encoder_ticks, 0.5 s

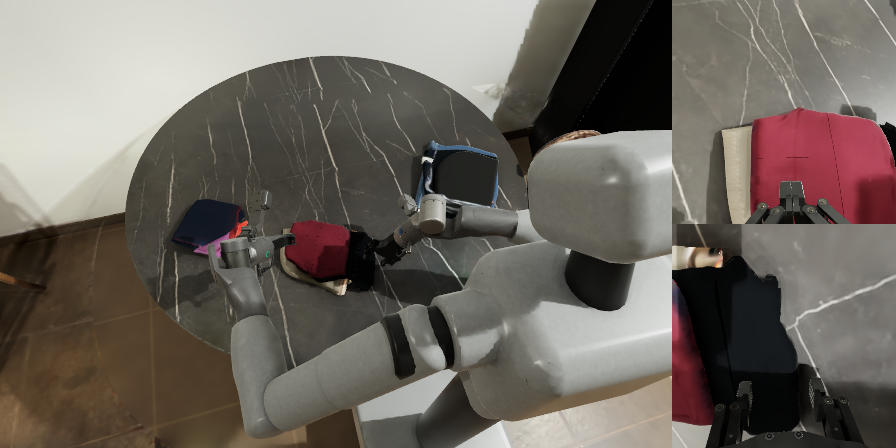R joints 41 7 -72 -82 132 2 -64, 376 135 39, 17 40 -90, -36 -83 -44, 48. L joints 0 48 -2 -84 -39 46 -40, 469 347 88, 55 -50 -67, -37 -86 34, 0. Camera -163 372 1038, 56 -13 -82, -23 -97 0
2515,2129,1230,1115,3549,2070,1316,48,2049,2593,2024,1093,1603,2569,1594,0

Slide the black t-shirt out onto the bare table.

2510,2126,1226,1131,3544,2077,1330,46,2045,2580,2038,1107,1611,2552,1598,0
